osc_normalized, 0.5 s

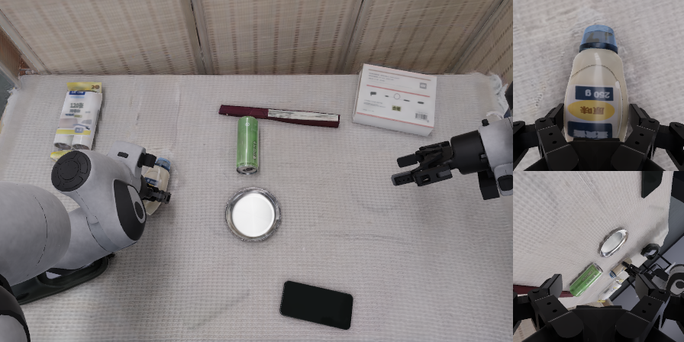R 523 -282 180, -1 80 -60, -69 43 59, 85. L 533 277 26, 24 -8 -97, -28 -96 1, 72. Camera 226 -1 861, 40 1 -92, 0 -100 -1

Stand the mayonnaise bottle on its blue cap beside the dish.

[0.000, 0.000, 0.000, 0.000, 0.000, 0.000, -0.99, 0.002, 0.000, 0.001, 0.001, -0.001, 0.000, 0.39]
